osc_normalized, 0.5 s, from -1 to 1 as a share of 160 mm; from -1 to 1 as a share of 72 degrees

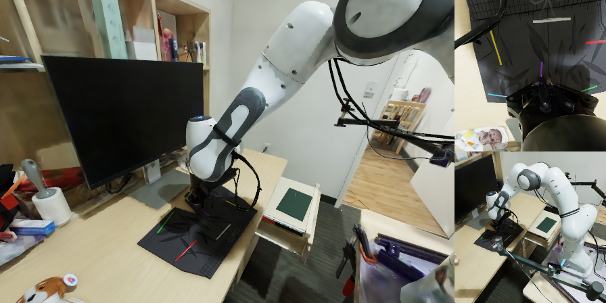R 634 6 26, 1 -1 -100, 10 99 0, 1. Camera 277 390 526, 49 -75 -45, -82 -57 6

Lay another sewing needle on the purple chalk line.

[0.001, -0.002, -0.001, 0.000, 0.000, 0.000, 0.99]
